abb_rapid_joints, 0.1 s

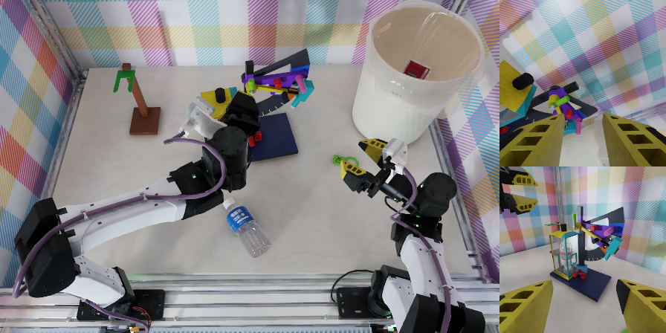R joints -17 50 14 42 -63 6, 269 -232 242, 69 72 4, 72 -70 0, 62. L joints -59 84 65 18 -57 -63, 335 23 349, 100 -4 -3, 1 -47 88, 37. Camera -166 -6 948, 50 1 -87, -1 -100 -1
T_ROB_R: MoveAbsJ [-16.7,50.0,13.9,42.0,-63.1,5.7], vmax, fine, tool0;
T_ROB_R: g_MoveTo 62.3;
T_ROB_L: MoveAbsJ [-59.3,84.4,64.7,17.6,-56.6,-63.3], vmax, fine, tool0;
T_ROB_L: g_MoveTo 36.5;

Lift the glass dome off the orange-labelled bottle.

T_ROB_R: g_MoveTo 62.8;
T_ROB_L: MoveAbsJ [-57.1,78.2,58.6,14.1,-48.5,-52.5], vmax, fine, tool0;
T_ROB_L: g_MoveTo 37.5;
